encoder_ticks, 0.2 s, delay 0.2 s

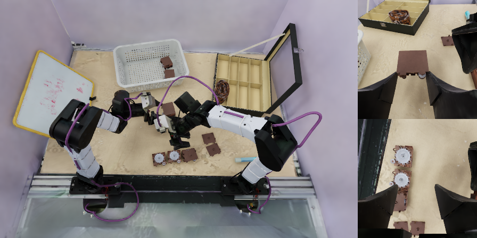R joints 48 91 60 -34 -35 -50, 172 -1 102, -21 64 -74, 96 29 -2, 76. L joints -22 101 32 54 54 18, 308 42 102, 23 -96 -15, -97 -22 -9, 57. Camera -186 12 975, 46 -4 -89, 0 -100 4
2596,3080,2728,1665,1646,1475,76,1803,3195,2411,2665,2658,2252,57

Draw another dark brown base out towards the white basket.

2844,3133,2746,1771,1896,1728,76,1856,3138,2719,2158,2591,2322,16
